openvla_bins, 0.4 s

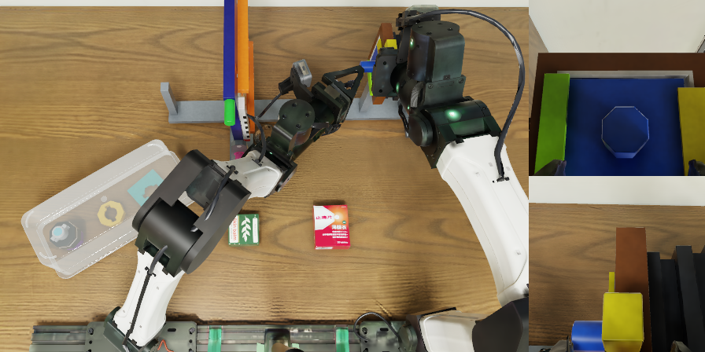R 215 -201 732, -2 -59 81, 100 -1 1, 36. L 169 -179 819, 69 -68 23, 0 -32 -95, 44. Camera 890, 1 -33 -94

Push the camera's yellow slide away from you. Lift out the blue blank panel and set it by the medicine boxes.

128 123 135 128 128 128 98 134 120 131 128 128 128 119
